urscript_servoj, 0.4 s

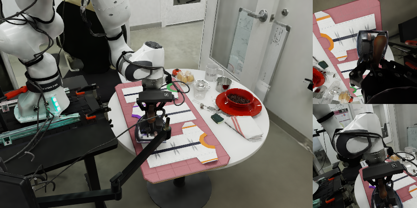R joints -61 29 24 -143 -43 164 -62, 378 -201 166, -2 3 -100, -91 41 3, 26. Camera -33 -1011 894, 38 71 -59, 88 -47 0
servoj([-1.0624, 0.5135, 0.4147, -2.4917, -0.7588, 2.8581, -1.0788])
rq_move(180)

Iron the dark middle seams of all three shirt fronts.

servoj([-1.0664, 0.4746, 0.3618, -2.4735, -0.6479, 2.8683, -0.8563])
rq_move(255)
